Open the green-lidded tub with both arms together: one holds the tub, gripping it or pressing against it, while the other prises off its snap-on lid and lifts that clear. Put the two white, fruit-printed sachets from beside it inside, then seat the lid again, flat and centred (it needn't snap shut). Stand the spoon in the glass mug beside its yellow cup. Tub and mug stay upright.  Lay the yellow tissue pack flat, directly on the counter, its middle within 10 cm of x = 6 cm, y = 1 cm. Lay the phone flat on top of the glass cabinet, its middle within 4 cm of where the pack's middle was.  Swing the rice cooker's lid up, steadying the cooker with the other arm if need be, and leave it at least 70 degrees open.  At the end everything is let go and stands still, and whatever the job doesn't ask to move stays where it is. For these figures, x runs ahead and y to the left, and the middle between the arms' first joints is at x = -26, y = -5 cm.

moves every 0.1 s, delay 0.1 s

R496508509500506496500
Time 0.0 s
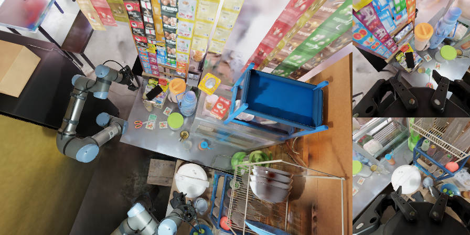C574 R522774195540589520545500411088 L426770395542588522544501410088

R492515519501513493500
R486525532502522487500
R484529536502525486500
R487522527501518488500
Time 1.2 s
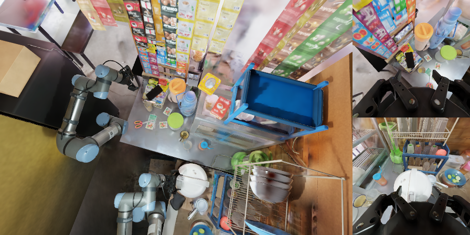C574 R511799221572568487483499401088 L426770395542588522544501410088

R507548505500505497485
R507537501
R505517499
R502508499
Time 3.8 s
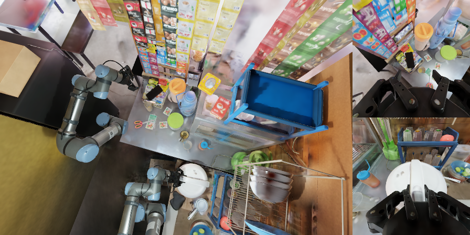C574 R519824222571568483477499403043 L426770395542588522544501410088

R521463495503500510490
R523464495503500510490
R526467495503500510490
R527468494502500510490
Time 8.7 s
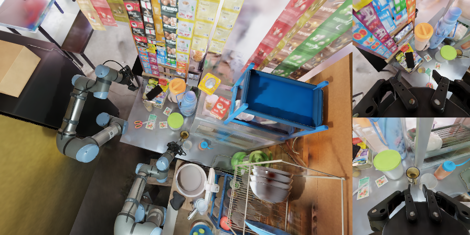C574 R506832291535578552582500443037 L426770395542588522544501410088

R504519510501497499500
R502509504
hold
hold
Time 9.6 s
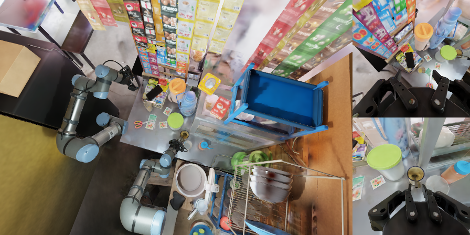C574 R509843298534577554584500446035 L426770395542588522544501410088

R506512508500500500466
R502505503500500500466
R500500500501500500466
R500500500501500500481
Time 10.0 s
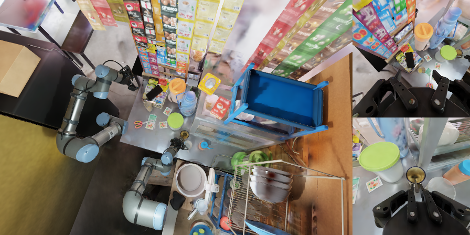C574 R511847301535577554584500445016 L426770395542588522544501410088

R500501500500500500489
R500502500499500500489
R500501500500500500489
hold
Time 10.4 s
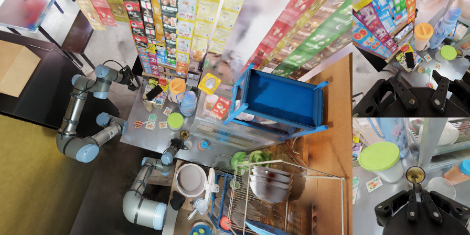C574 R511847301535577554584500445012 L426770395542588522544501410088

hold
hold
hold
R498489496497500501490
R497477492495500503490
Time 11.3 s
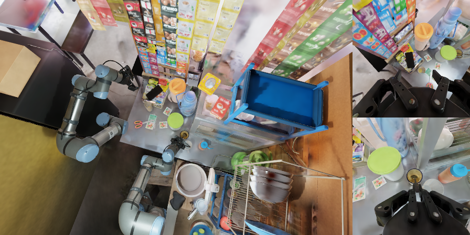C574 R511833299529585545584500446012 L426770395542588522544501410088

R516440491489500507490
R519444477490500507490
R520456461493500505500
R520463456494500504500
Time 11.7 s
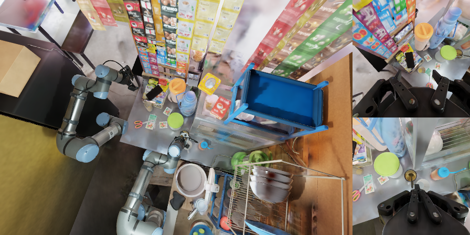C574 R516813294521593532584500445001 L426770395542588522544501410088

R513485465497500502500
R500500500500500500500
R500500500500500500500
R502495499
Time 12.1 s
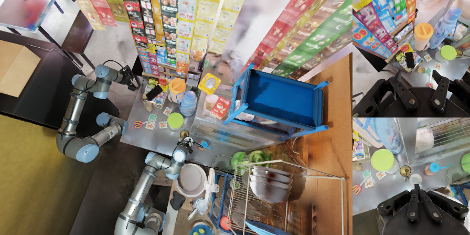C574 R519808286518594528584500446001 L426770395542588522544501410088

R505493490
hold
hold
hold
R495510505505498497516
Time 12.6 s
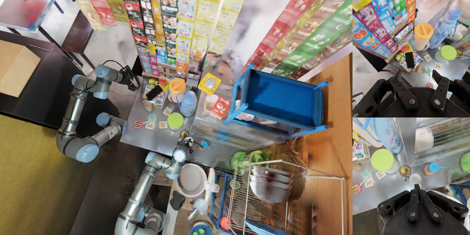C574 R520806284518594527584500445001 L426770395542588522544501410088

R490521509510496495516
R483541514515494492532
R481550516517494490520
R481559516515494490517
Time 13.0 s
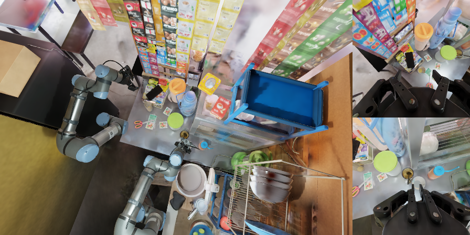C574 R516816288523588541586501450024 L426770395542588522544501410088

R484560513513495492505
R489549510509496495500
R492539507507497496500
R496519504503498498500
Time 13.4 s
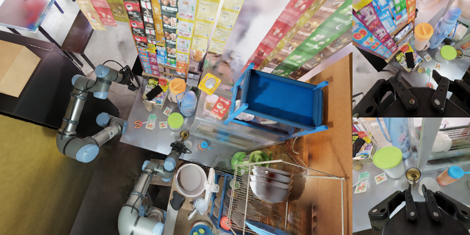C574 R511835293528578556589500455035 L426770395542588522544501410088

R498509501
hold
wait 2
R503509507500498500490
R505518514500497500490
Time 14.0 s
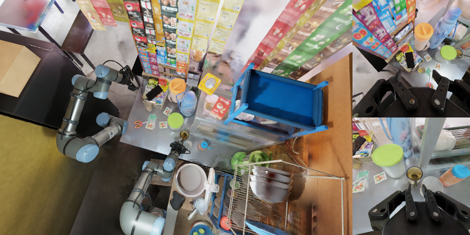C574 R510839293528577558590500456035 L426770395542588522544501410088

R507523517500497500489
R506521515
R505513508500499500476
R503506504500500500477
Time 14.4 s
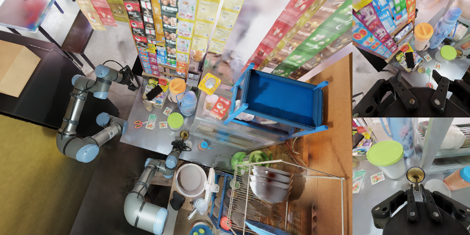C574 R512846299526577559591500459023 L426770395542588522544501410088

R502500500500500500478
R502501500500500500489
R501501500500500500489
R501501500500500500489
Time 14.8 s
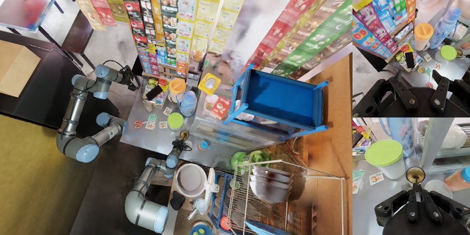C574 R513847299526577559591500459012 L426770395542588522544501410088

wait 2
R499489496498500501490
R498477492496500502490
R499459493492500504490
R501451496490500505490
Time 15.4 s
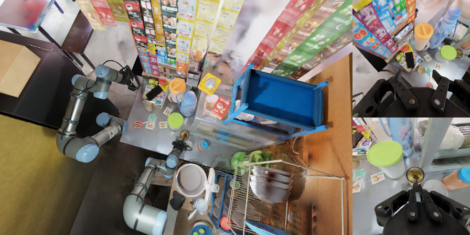C574 R513842297525579556591500459012 L426770395542588522544501410088

R505442502487500506490
R508440505486500506490
R513441494487500505490
R515444479489500505490
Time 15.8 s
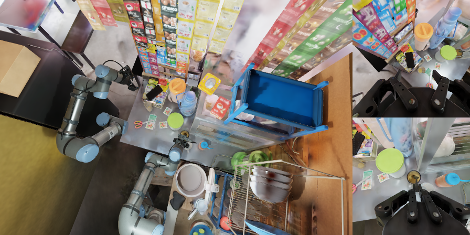C574 R515822298519589542591500459012 L426770395542588522544501410088

R517455462492500504490
R518463456493500503490
R513486465496500502490
R507500481
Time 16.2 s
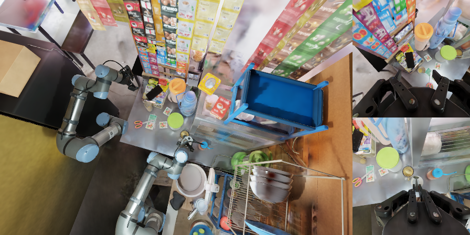C574 R521806285514594532591500459012 L426770395542588522544501410088

R501508494
R500504497
hold
hold
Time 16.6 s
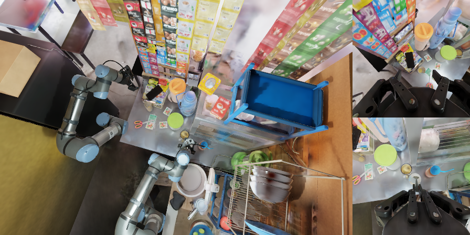C574 R522807282513594531591500459012 L426770395542588522544501410088

hold
R500513500
R500526500
R500543500
R500550499
R500552499
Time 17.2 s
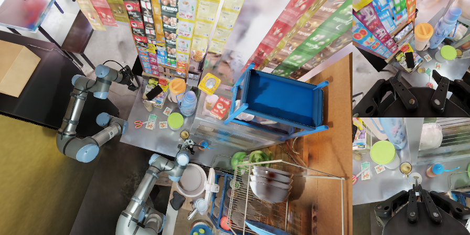C574 R522817282514594531591500459012 L426770395542588522544501410088

R500548500
R500536500
R500526500
R500517500
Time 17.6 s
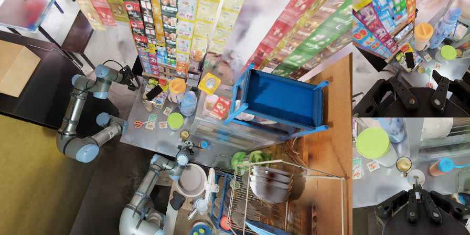C574 R522833282514594531591500459012 L426770395542588522544501410088

R500516500
R500511500499500500521
R500506500499500500521
R500502500499500500521
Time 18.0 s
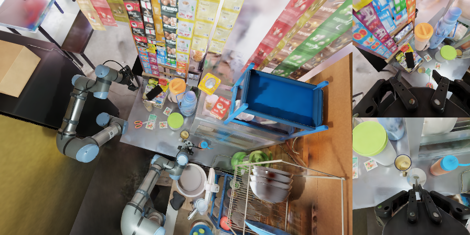C574 R522838282514594531591500459017 L426770395542588522544501410088

R500501500500500500511
hold
hold
hold
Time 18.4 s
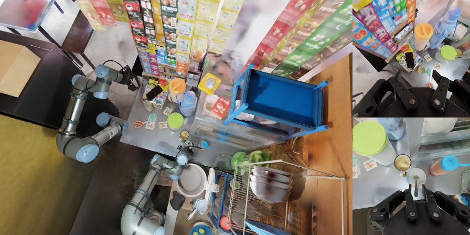C574 R522838282514594531591500459033 L426770395542588522544501410088

hold
hold
hold
hold
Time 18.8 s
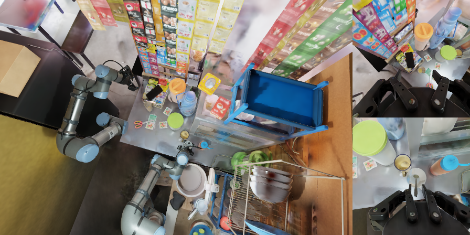C574 R522838282514594531591500459033 L426770395542588522544501410088

hold
R497487497 L506510489495496497492
R495473493500499499500 L512519478491493495492
R485466501503490489500 L522533462485487490480
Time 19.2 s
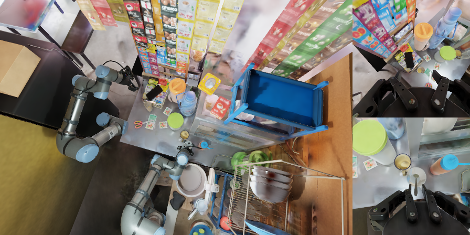C574 R521836281513594530591500459033 L427772393543588520547497412084

R476470512506482479500 L526539454482485489487
R465483526510473469500 L529545448478483487474
R463491533511470465500 L529545448478483487486
R460496537511466463500 L529545449479482487473
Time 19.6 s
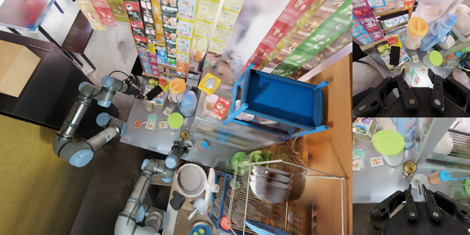C574 R512827286530585543595476481033 L436786376553585508560470426060

R460496538511466462500 L529545448479482487486
R459497537510467462500 L529544449479483487474
R458498537511467462500 L529545448478483487486
R466505534510470463500 L529544448478483487474
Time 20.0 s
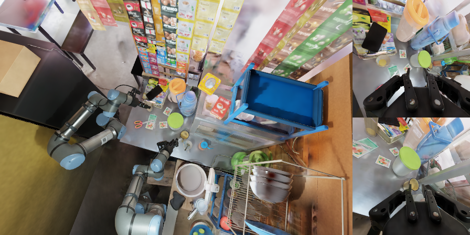C574 R497826300541559570574434513033 L447803358565576500567442453034

R475512532509473464500 L529545448478483487486
R489526529508479466500 L528545451481485487478
R496519518505488479500 L518531468488491492490
R502525516506489480500 L516528473491493493491
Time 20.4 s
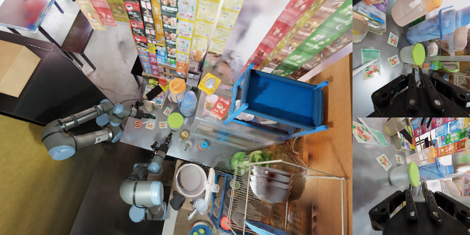C574 R489832311536533587532408521033 L457819340577563496562423483009

R501512509504493488500 L511519482494495495500
R503519511504492485500 L516530474493495493500
R502506505502497493500 L512521483496497494500
R504514509503495488500 L516532475495497493490
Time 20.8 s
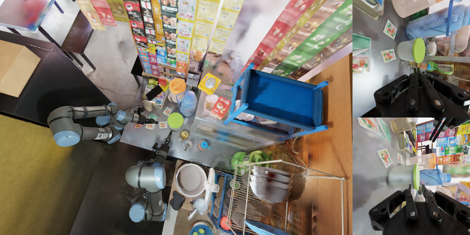C574 R490838315532522592514403519033 L463827332583556497556417494004

R502507505502497493500 L511523482497498494496
R501506504501498496500 L512528480498499494496
L512523484499500494500
L509518487499500496500
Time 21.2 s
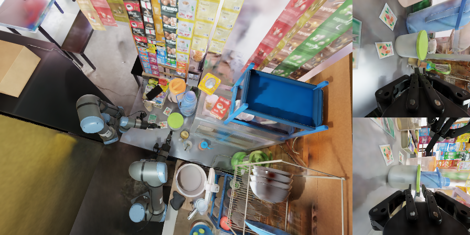C574 R490841317530518594505402518033 L467836325587549497549413498000

L504507495
hold
hold
hold
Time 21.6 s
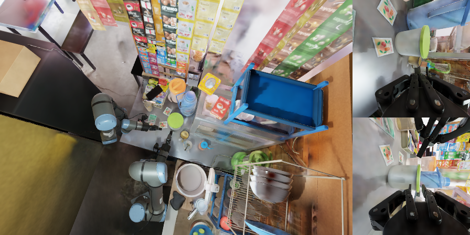C574 R490841317530518594506402517033 L469839323588547497547412499000

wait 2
R503500509 L512507500500500498500
R506499518 L524513500500500496500
R507499521 L541523501500500494500
R506501518 L548526501500500493500
R505502515 L543524502500500494500
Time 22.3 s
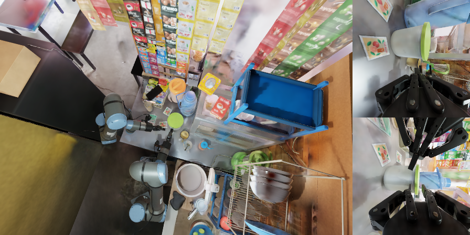C574 R492840323530518594506402517033 L479844323591542497542409499000

R506502514 L532517503500500496500
R504502508500500499468 L522511505
R502503503500500499468 L520509505
R500503500500500500469 L512506503
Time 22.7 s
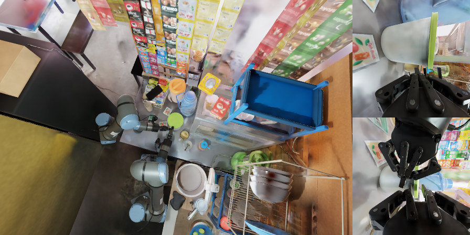C574 R493840327530518594505402517025 L491850324593537497537407498000

R500502500500500500484 L505503501
R500501500500500500490
R500501500500500500490
R500501500500500500490
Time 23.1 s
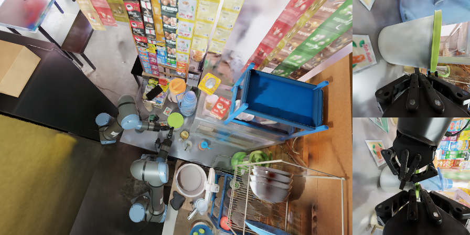C574 R493840327530518594505402517011 L493851325593537497537407498000

hold
L501501502
L501501504
R500498500497500501490 L501501505
R500495500495500502490 L501501503
R500492500494500502490 L501500502
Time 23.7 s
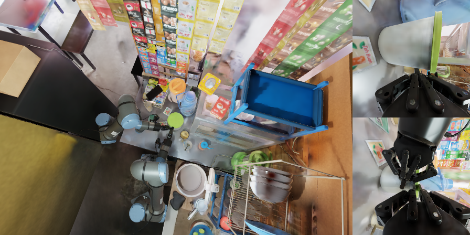C574 R493840327530520593506402519011 L493851326593538496537407499000

R500490500495500502490 L501500502
R501491501496500501490 L500500501
R502492502 L500499500
R502491502 L500499499
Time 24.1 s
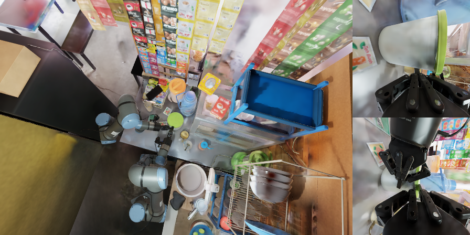C574 R493838327530526592508404525011 L493852326593538496538407499000

R502487502502500500490 L499499497
R501479500505500499490 L499499497
R500474499508500498490 L500499498
R500479498506500498490
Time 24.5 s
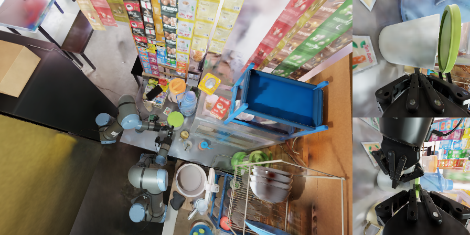C574 R494833328530524592507403522011 L493852325593538497538407499000

R500490499503500499490
R500497500
hold
hold
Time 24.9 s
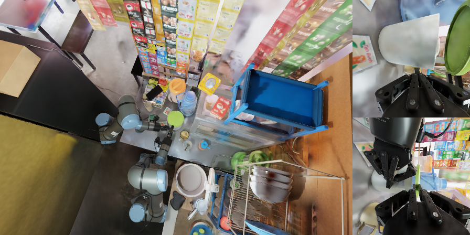C574 R494830328530520593506402519011 L493852325593538497538407499000

hold
R501488490 L487496494
R501478480 L475492487
R501465462 L460490487507506501514
R501460452500501500490 L455491492515511503509
R502466439500503500490 L458498508529521506528
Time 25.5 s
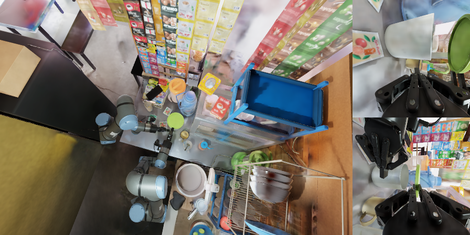C574 R494821319530519593506402519011 L483849321592539495538408493006

R503477434501505500490 L467505520537527507516
R503487431501506500490 L472510530542531508537
R502489432502506499490 L471510529542531508525
R501492445501505499490 L471509529542531508537
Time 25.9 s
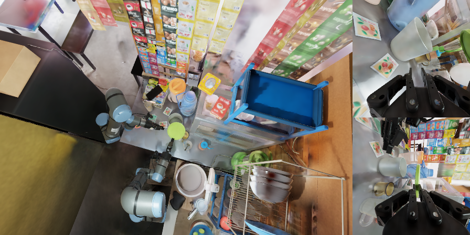C574 R495813295536519591507402517011 L471851328584552485535427441033

R501495457501504500490 L471510530542531508527
R500497479 L479520525542524507529
R500499491 L486530521541518504521
L497535511532508501510
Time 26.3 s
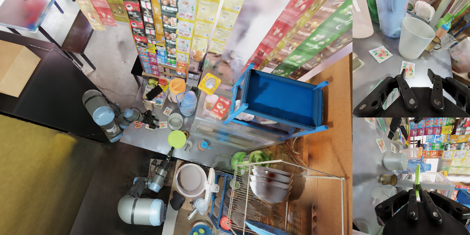C574 R495811281540518590507402516011 L462856338574567490512473404070

L501533507524503499500
L503520501512499499500
L501509500504499500500
hold
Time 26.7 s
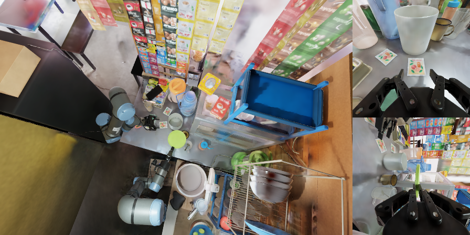C574 R495811281540518590507402516011 L462867341574567506507500400076

hold
hold
hold
L507511499500501500500
L515521499
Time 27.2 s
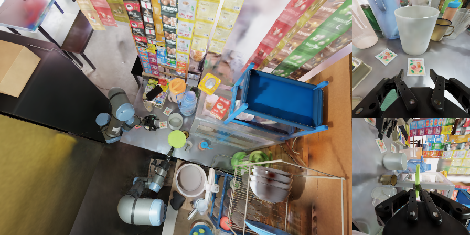C574 R495811281540518590507402516011 L462867341574567505508499400076

L514524499
L507518500
L501510500
L500506500
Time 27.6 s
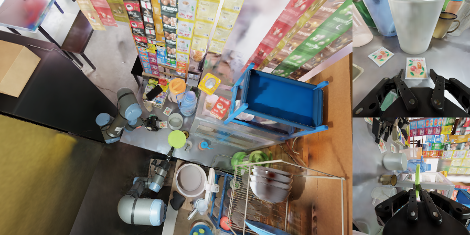C574 R495811281540518590507402516011 L466874340574567505507499400076

L500501500501500500480
L500500500501500500480
L500500500500500500481
L498500500500500500491
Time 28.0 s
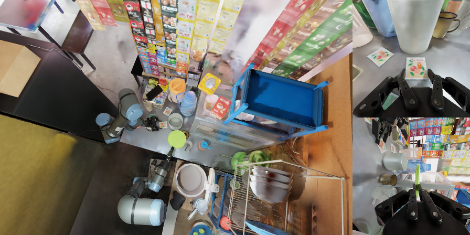C574 R495811281540518590507402516011 L466874340574567505507500400065

L499500500500500500491
L499500500500500501491
hold
hold
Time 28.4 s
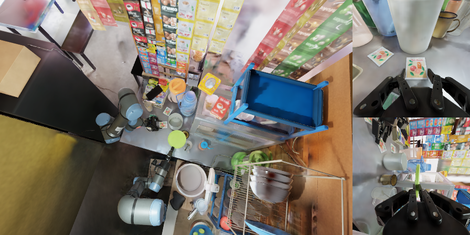C574 R495811281540518590507402516011 L466874340574567505507500400065

hold
hold
L495487500500499503490
L491474500500498506490
L488457499497492510490
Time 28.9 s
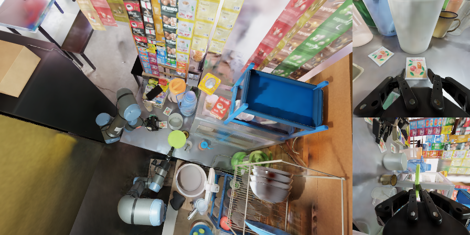C574 R495811281540518590507402516011 L465872340572569505507500400064

L492469499497492508490
L492463499496488509490
L494479500498492506490
L500466499493478509490
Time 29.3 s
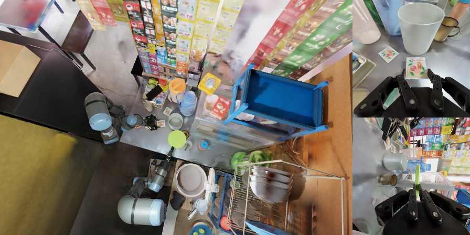C574 R495811281540518590507402516011 L461859340563577510519498402064

L506471499489467511490
L511458498485455514490
L510463498485454514490
L511464497485454514490
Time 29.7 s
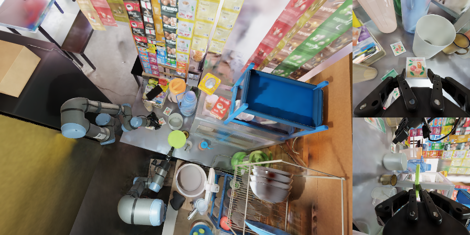C574 R495811281540518590507402516011 L463847340543588521559491420064

L510465497486454513490
L512466498485454512490
L513468498485453511490
L519473501483453507490
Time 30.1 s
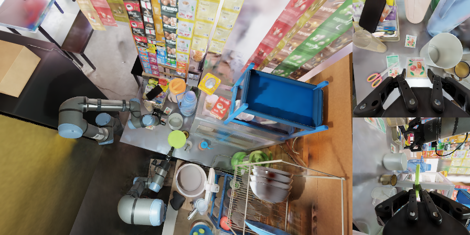C574 R495811281540518590507402516011 L468834339515597521595493468064

L523478504484453503490
L529485507484453497490
L533489508485452494490
L535492510485452492490
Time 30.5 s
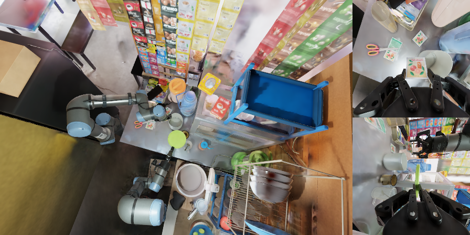C574 R495811281540518590507402516011 L477826340505600505595494529064

L537491511485452492490
L535491511487456492490
L533492510488458493490
L523498507491470495490
